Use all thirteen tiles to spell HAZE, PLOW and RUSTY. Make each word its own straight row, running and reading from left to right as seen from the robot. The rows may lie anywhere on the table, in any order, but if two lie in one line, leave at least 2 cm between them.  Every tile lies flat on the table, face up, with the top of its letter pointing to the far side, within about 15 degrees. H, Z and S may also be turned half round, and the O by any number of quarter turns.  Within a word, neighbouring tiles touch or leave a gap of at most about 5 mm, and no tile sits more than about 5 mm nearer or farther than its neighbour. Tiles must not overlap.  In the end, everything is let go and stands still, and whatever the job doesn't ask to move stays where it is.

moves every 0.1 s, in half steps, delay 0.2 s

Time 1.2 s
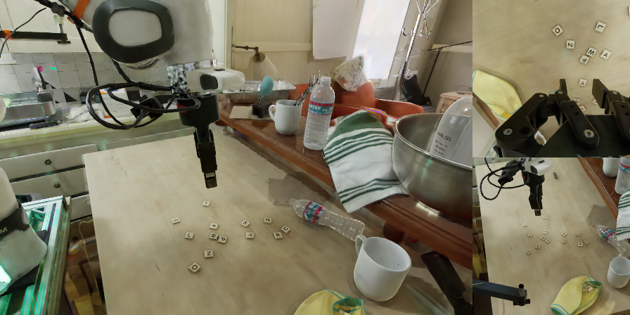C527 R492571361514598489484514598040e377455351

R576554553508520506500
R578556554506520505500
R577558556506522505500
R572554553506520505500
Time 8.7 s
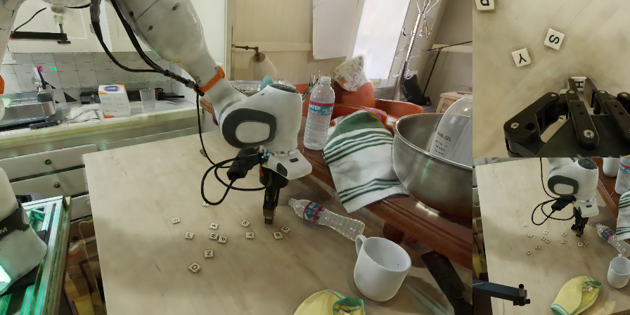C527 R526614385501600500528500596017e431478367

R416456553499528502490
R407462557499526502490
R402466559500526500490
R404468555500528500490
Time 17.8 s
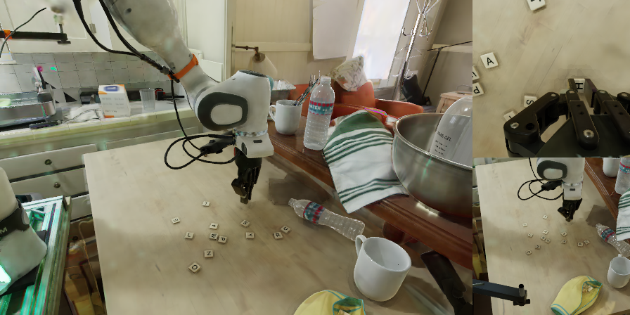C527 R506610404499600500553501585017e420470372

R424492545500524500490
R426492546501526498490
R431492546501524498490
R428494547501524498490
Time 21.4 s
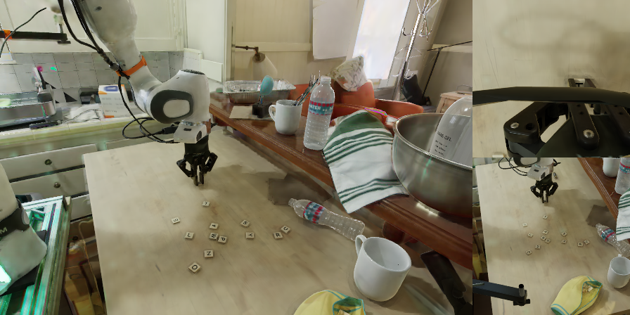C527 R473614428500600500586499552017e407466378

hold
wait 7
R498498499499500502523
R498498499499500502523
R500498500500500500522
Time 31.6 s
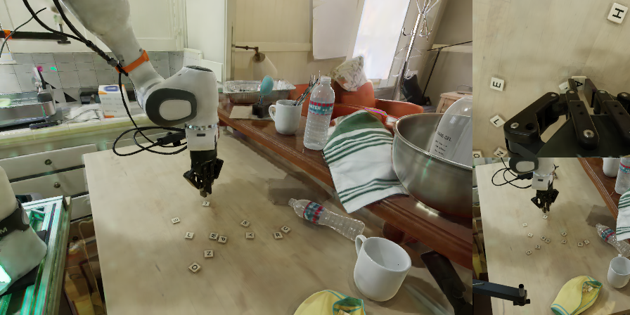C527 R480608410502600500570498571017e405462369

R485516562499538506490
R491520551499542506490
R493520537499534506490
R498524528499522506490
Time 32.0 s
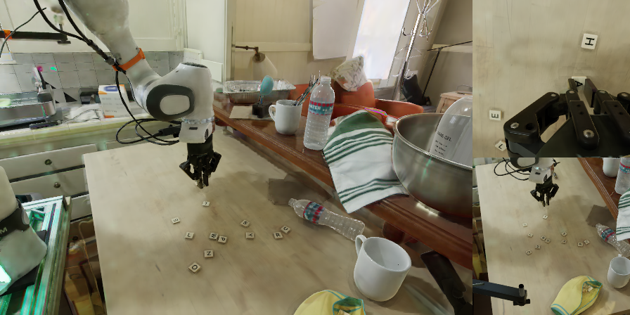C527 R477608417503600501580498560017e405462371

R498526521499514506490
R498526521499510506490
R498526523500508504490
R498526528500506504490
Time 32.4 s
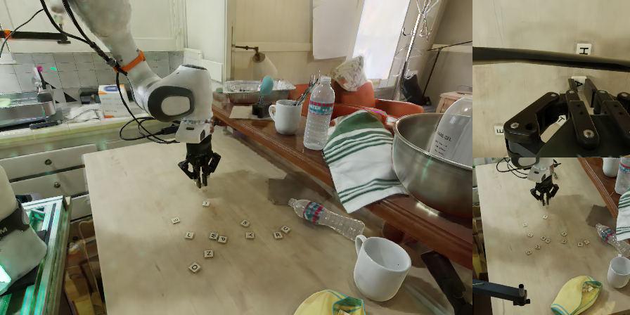C527 R476610418502600500584499554017e406463373

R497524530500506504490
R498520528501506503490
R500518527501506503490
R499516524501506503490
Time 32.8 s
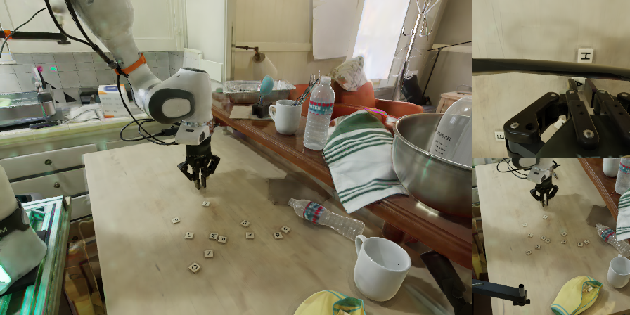C527 R475612420501600499584499554017e406464374

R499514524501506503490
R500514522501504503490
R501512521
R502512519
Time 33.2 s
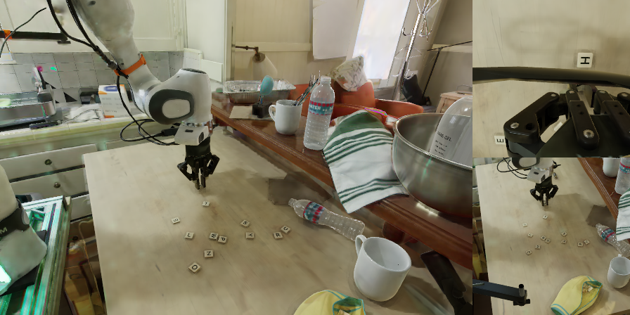C527 R475612421501600499584499554017e407464375

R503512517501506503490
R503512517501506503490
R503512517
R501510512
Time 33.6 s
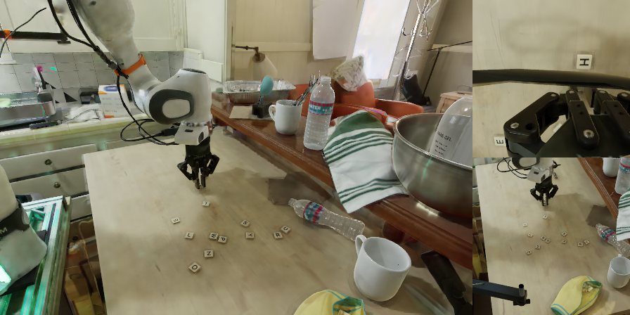C527 R475613421501600499585499553017e407464375

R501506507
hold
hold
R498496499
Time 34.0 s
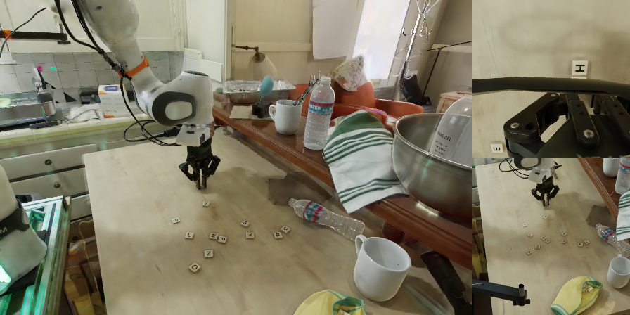C527 R476614423500600500586500551017e408465376

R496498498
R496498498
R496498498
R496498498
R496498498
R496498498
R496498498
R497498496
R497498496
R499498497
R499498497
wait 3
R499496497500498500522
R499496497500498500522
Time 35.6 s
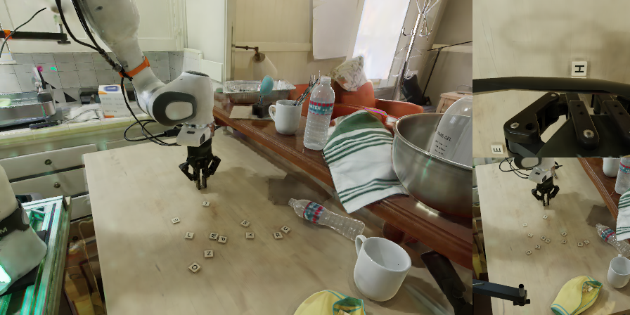C527 R475614423500600500586500551017e409465376

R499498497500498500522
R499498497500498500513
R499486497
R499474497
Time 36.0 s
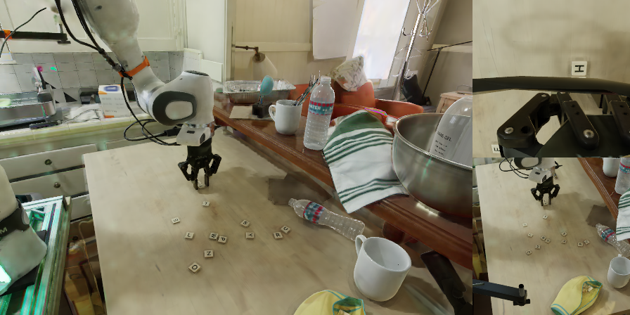C527 R475614423500600500586500551040e408465376

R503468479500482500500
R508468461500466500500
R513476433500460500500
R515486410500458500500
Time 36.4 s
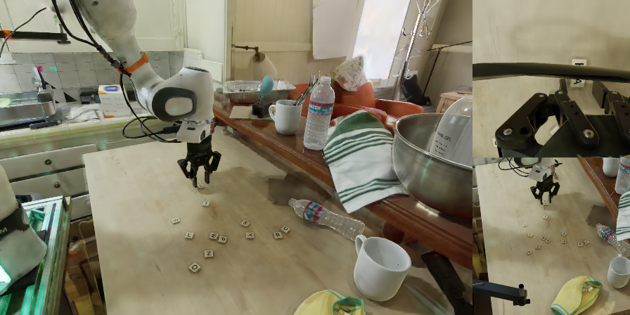C527 R475610422500600500582500558040e406464374

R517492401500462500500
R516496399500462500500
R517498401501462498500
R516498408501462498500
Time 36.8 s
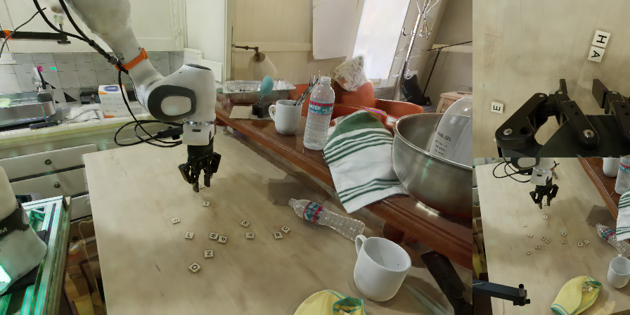C527 R478609407499600499566501575040e405462369

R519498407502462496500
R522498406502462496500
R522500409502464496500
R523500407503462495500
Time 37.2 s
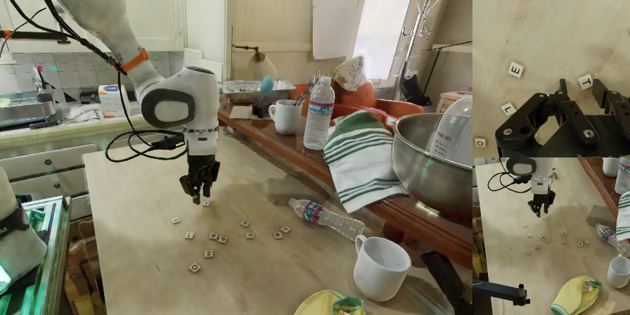C527 R479609395498600499552502585040e404461365

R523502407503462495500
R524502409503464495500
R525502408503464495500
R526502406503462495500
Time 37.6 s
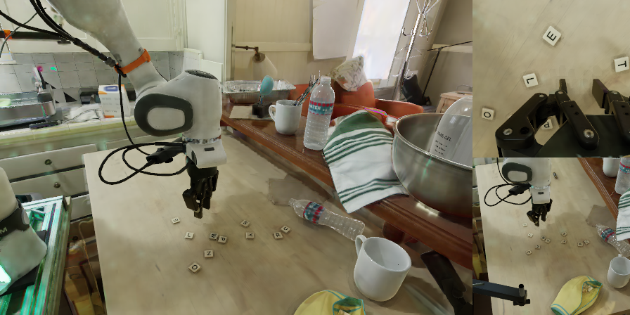C527 R481609381498600499535501594040e404460361

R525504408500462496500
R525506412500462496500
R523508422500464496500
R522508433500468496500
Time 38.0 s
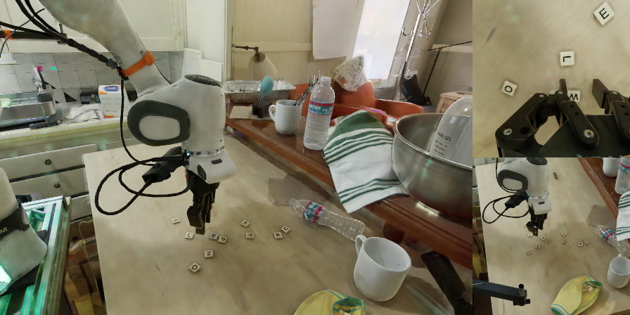C527 R484609366498600500514500599040e404460358

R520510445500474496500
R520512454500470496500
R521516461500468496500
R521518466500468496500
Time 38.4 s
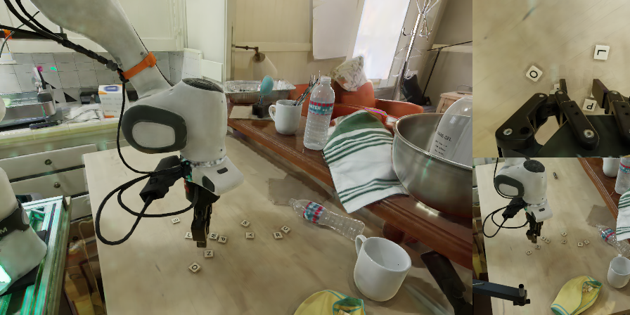C527 R484609359498600500501500600040e405460356

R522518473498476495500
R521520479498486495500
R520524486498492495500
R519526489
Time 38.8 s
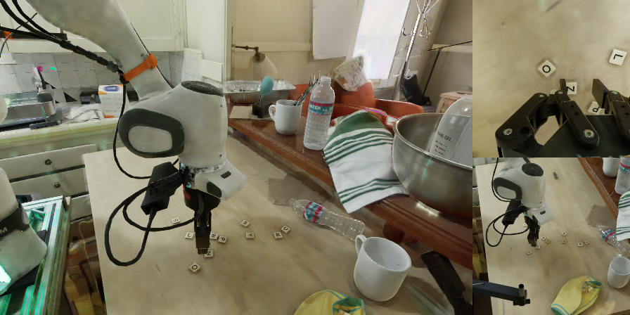C527 R485609356498600500487499599040e405460355

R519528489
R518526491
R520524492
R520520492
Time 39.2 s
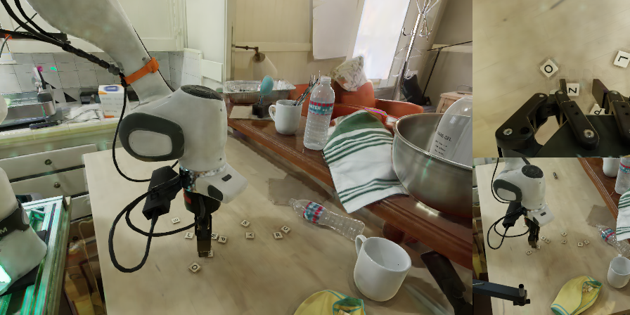C527 R485611355498600500486500599040e407461355

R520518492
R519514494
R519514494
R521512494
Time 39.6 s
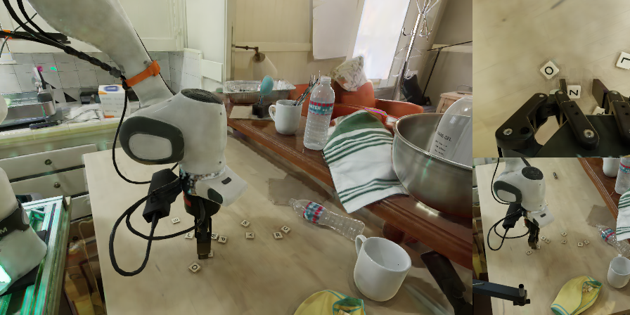C527 R485612355498600500485500599040e408461356

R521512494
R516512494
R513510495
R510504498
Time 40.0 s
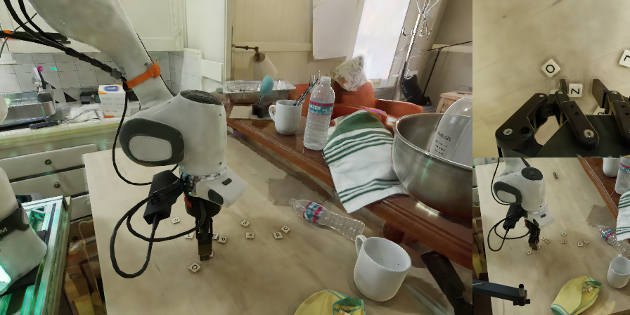C527 R486613355500600500485500599040e409462356

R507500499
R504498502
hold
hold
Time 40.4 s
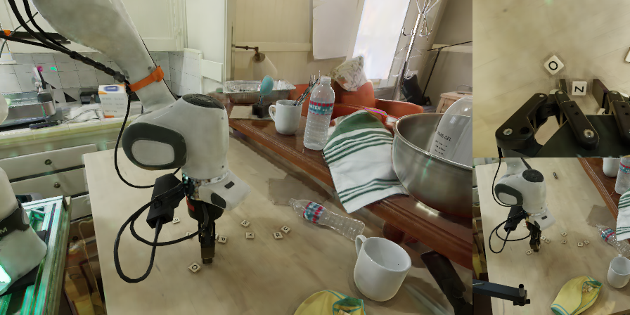C527 R487614354500600499485501599040e411462356

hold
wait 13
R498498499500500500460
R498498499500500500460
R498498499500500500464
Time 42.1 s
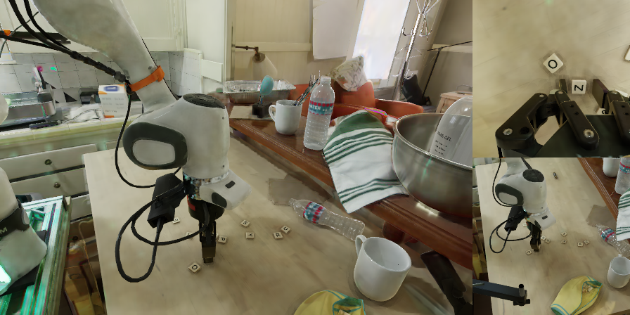C527 R488614355500600500485500599036e411462356

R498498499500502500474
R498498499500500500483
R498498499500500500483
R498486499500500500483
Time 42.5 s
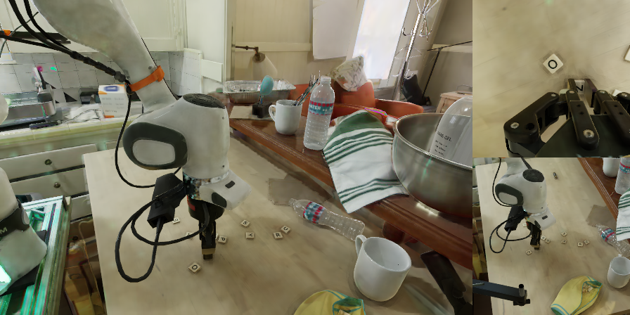C527 R487614355500600500485500599017e410462356

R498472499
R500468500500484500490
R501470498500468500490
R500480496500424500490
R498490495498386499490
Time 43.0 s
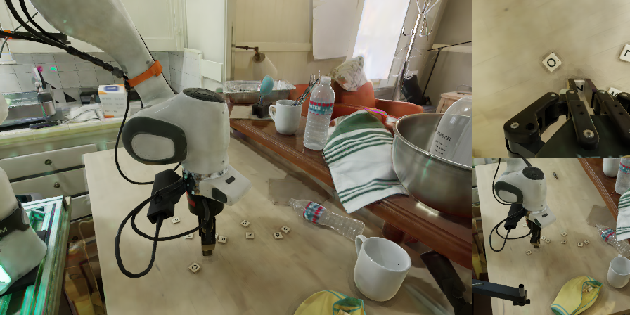C527 R487610355500600500480500598017e408461355

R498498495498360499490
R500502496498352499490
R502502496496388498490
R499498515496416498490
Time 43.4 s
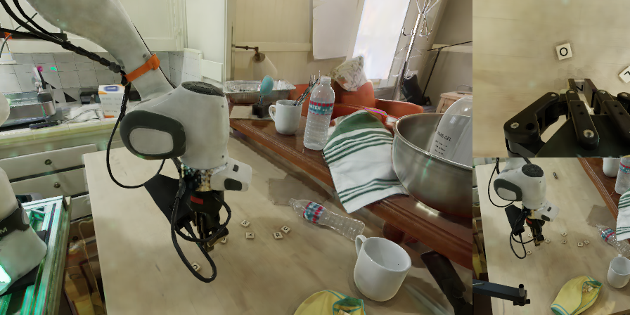C527 R487609355500600501423499564017e406460355

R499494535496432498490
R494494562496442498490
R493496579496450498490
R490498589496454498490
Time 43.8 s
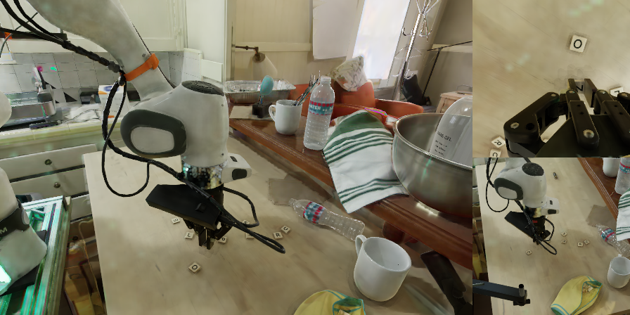C527 R486609361500600502406499534017e405460356

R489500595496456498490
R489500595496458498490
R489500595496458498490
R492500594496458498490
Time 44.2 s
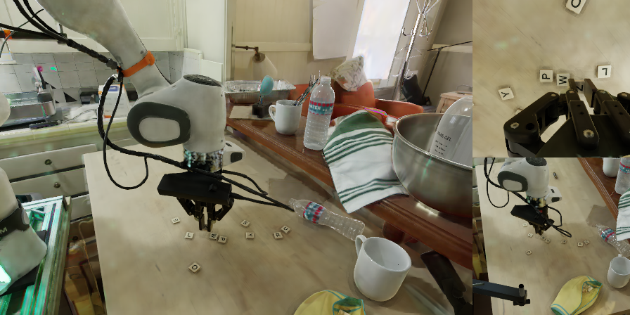C527 R484609374500600502401499517017e405460358

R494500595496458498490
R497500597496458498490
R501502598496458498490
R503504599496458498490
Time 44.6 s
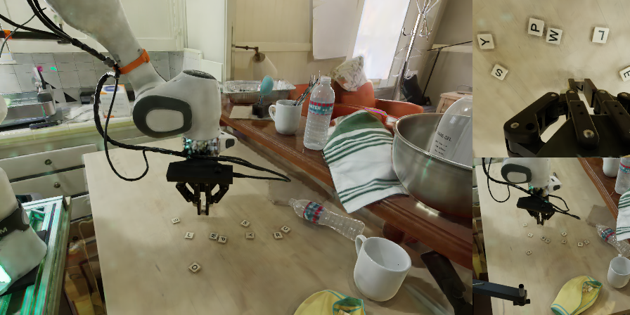C527 R481608390500600501400500495017e404460361

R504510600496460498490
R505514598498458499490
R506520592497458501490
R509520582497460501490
